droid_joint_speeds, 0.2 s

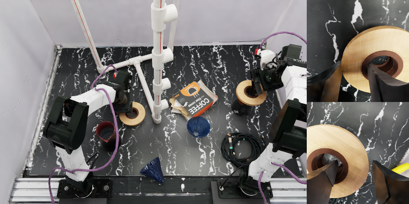R joints -19 101 83 -50 -19 -35, 378 -399 141, 45 18 -88, 35 -94 -1, 55. L joints -22 105 65 -33 -8 -20, 330 180 31, 33 1 -95, 0 -100 -1, 40. Camera -171 20 976, 50 2 -86, 1 -100 -2

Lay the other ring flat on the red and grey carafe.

[-0.04, -0.08, 0.06, -0.13, -0.02, -0.03, 0.38, -0.02, -0.05, 0.14, -0.20, -0.03, -0.02, 0.73]
